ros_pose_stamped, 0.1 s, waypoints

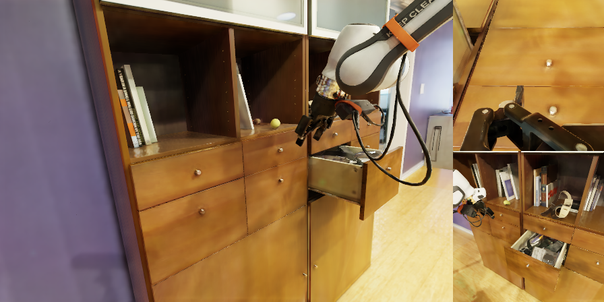R 538 85 320, 46 5 -89, -18 98 -3, 88. Camera -10 614 474, 90 -39 -22, -41 -91 -8
pose: {position: {x: 0.5377, y: 0.0846, z: 0.3198}, orientation: {x: -0.089, y: 0.967, z: 0.006, w: 0.237}}
gripper: {position: 0.0882}

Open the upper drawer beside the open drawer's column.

pose: {position: {x: 0.5827, y: 0.0953, z: 0.3111}, orientation: {x: -0.094, y: 0.963, z: 0.021, w: 0.253}}
